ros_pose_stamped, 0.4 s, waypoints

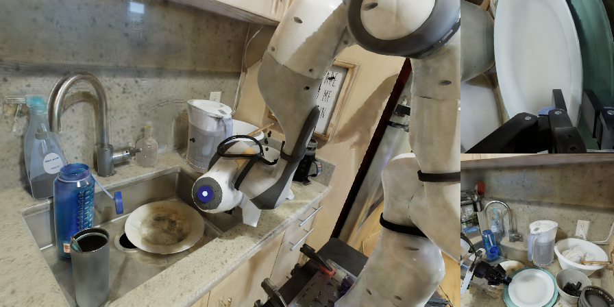R 464 -72 196, 33 -82 -47, -18 43 -88, 20. Camera 39 533 652, 58 -71 -40, -71 -68 17
pose: {position: {x: 0.4635, y: -0.0720, z: 0.1959}, orientation: {x: -0.166, y: 0.841, z: -0.506, w: 0.098}}
gripper: {position: 0.0201}

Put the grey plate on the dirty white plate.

pose: {position: {x: 0.4633, y: -0.0751, z: 0.1985}, orientation: {x: -0.163, y: 0.843, z: -0.504, w: 0.096}}
gripper: {position: 0.0314}
